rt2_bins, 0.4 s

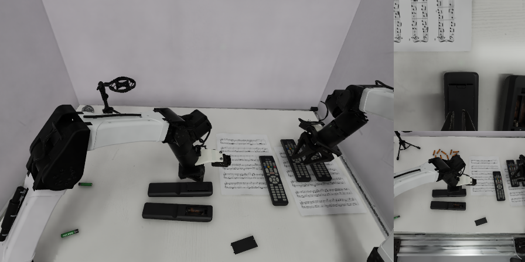R 330 -309 135, 0 50 -87, 0 87 50, 44. L 304 -5 66, 5 -33 -94, -100 -2 -4, 11. Camera -176 7 670, 76 0 -65, 1 -100 2

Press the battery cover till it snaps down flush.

0 128 128 128 128 128 128 135 127 129 112 134 133 129 229
